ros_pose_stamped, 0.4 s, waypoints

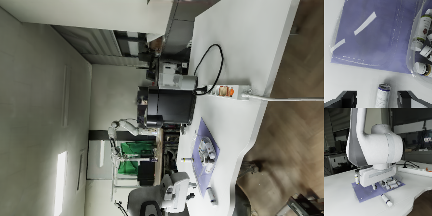R 488 145 83, 16 2 -99, 12 -99 0, 46. Camera 44 -495 315, 88 46 -11, -8 -9 -99
pose: {position: {x: 0.4883, y: 0.1451, z: 0.0831}, orientation: {x: -0.995, y: -0.060, z: -0.080, w: 0.007}}
gripper: {position: 0.0460}

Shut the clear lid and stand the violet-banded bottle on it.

pose: {position: {x: 0.4367, y: 0.1355, z: 0.0794}, orientation: {x: -0.996, y: 0.038, z: -0.077, w: -0.004}}
gripper: {position: 0.0416}
